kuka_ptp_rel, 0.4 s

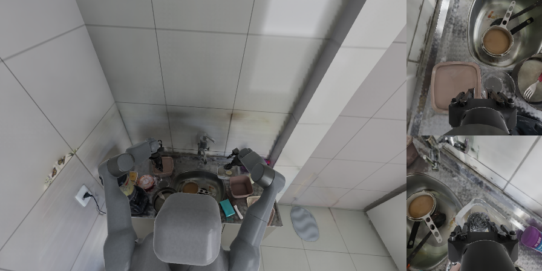R joints 55 67 -137 67 115 -20 -32, 673 -238 262, 29 27 -92, 68 -74 0, 42. L joints -53 -69 129 -61 -72 14 54, 605 264 266, 3 -13 -99, -97 -23 0, 30. Camera -97 -69 1400, 69 3 -72, 7 -100 3

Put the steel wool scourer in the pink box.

R: PTP_REL {A1 2.25, A2 -1.71, A3 -2.39, A4 3.52, A5 -1.97, A6 2.74, A7 -0.64}
R: GRIP(39.6)
L: GRIP(29.9)
